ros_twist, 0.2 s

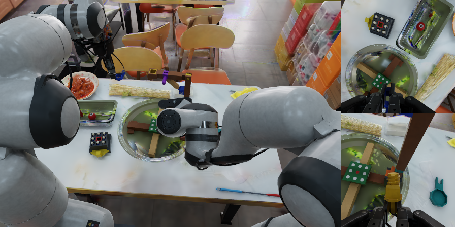R 441 -4 185, 58 -10 -81, 8 -98 18, 15. L 562 294 338, -2 -5 -100, 88 47 -4, 9. Camera -120 -2 952, 63 5 -78, 8 -100 0

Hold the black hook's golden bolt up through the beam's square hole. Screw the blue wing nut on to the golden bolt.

right_twist: {linear: {x: 0.019, y: 0.046, z: 0.037}, angular: {x: 0.03, y: -0.31, z: -0.08}}
right_gripper: {position: 0.001}
left_twist: {linear: {x: -0.008, y: -0.058, z: 0.083}, angular: {x: -0.01, y: 0.01, z: 0.07}}
left_gripper: {position: 0.000}
